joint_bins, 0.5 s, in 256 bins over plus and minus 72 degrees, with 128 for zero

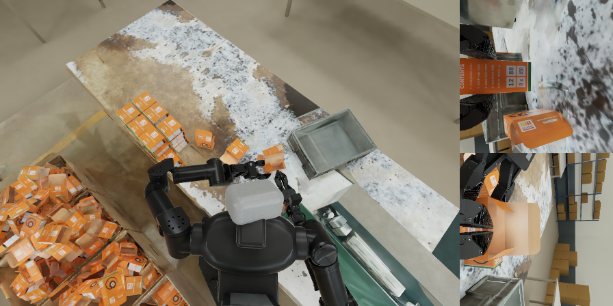R joints 51 -21 4 -137 -9 0 -2, 344 -178 201, 95 24 -20, 25 -97 0, 2. L joints -60 37 -91 -111 -126 -22 -2, 377 -137 144, 23 -81 -54, 97 23 7, 46. Camera -9 51 1334, 37 2 -93, 4 -100 -1

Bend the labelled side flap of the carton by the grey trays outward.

120 126 130 129 126 134 125 4 128 128 128 128 128 128 128 120
